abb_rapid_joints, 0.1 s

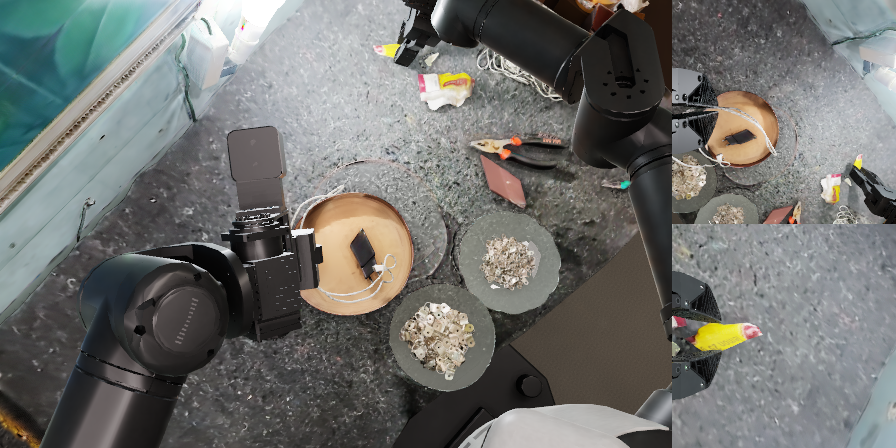R joints -74 -41 85 -39 -40 44 47, 568 -466 52, 20 11 -97, 51 -86 0, 27. L joints -123 19 -105 -88 169 58 52, 417 -53 368, 18 -22 -96, -66 -75 5, 1. Camera 303 -12 1103, 12 -13 -98, -73 -69 0
T_ROB_R: MoveAbsJ [-73.7,-41.3,85.5,-39.3,-40.3,43.7,46.7], vmax, fine, tool0;
T_ROB_R: g_MoveTo 27.0;
T_ROB_L: MoveAbsJ [-122.7,18.5,-105.4,-87.5,168.6,57.8,51.6], vmax, fine, tool0;
T_ROB_L: g_MoveTo 1.4;

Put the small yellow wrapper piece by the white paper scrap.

T_ROB_R: MoveAbsJ [-71.1,-34.8,85.7,-26.6,-38.8,37.4,49.0], vmax, fine, tool0;
T_ROB_R: g_MoveTo 0.0;
T_ROB_L: MoveAbsJ [-124.2,15.0,-108.3,-84.8,172.9,55.3,55.7], vmax, fine, tool0;
T_ROB_L: g_MoveTo 0.0;
